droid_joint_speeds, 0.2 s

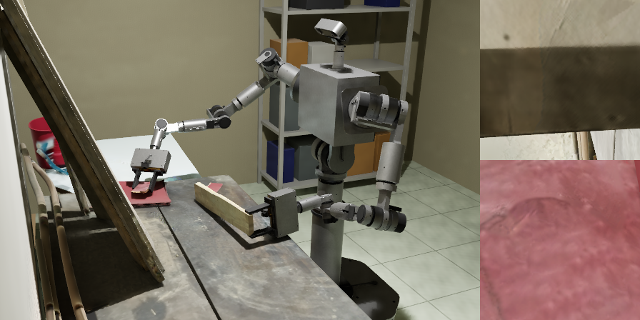R joints 143 -77 -72 -35 57 65 -69, 651 -205 39, 42 65 -64, 83 -55 -1, 58. L joints 72 80 -11 -91 63 104 -17, 392 296 79, 98 17 -7, -8 8 -99, 72. Camera 934 1677 834, -32 -88 -34, -94 34 0

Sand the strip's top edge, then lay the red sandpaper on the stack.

[-0.08, 0.08, 0.06, 0.00, -0.02, -0.02, -0.05, 0.24, 0.00, 0.00, 0.00, 0.00, 0.00, 0.00, 0.00, 0.57]
